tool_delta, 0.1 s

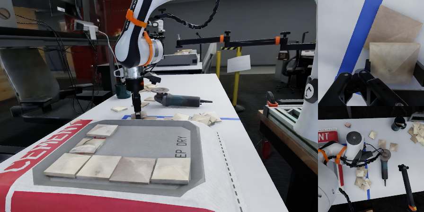R -109 281 742, 0 100 -1, 17 0 -99, 67. Camera 310, -2 31 95, 100 6 0

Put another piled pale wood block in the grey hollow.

R494545441499502506481
